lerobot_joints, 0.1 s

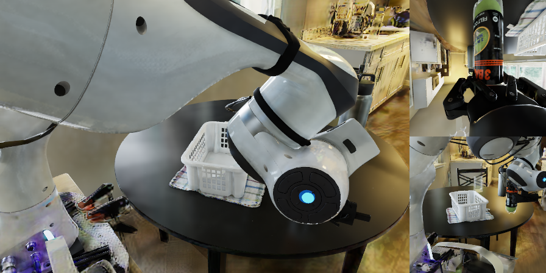R joints 62 -56 -107 -124 49 153 -126, 533 -367 205, 90 33 -30, -35 94 -1, 71. Camera 2 -569 490, 59 67 -45, 74 -67 -2
{"j1.pos": 62.5, "j2.pos": -55.7, "j3.pos": -106.6, "j4.pos": -124.4, "j5.pos": 49.0, "j6.pos": 153.4, "j7.pos": -126.3, "grip.pos": 81}

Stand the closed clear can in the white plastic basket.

{"j1.pos": 55.3, "j2.pos": -46.5, "j3.pos": -97.6, "j4.pos": -127.3, "j5.pos": 48.1, "j6.pos": 148.8, "j7.pos": -116.0, "grip.pos": 35}
